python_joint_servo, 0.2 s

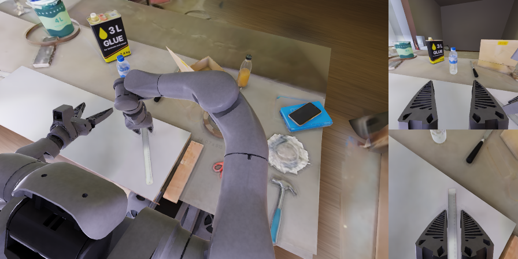R joints 31 12 -112 -81 167 -26 -57, 389 233 49, 20 13 -97, 56 -83 0, 43. L joints 138 8 -40 -156 -41 25 3, 363 432 145, 92 17 -36, 18 -98 0, 119. Camera 1 -173 836, 51 21 -83, 40 -92 1
right.servo_j([0.541, 0.209, -1.956, -1.410, 2.909, -0.457, -0.990])
right.gripper.move(0.043)
left.servo_j([2.408, 0.142, -0.706, -2.723, -0.717, 0.432, 0.048])
left.gripper.move(0.119)

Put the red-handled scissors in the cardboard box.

right.servo_j([0.594, 0.115, -1.939, -1.552, 2.942, -0.376, -1.029])
right.gripper.move(0.044)
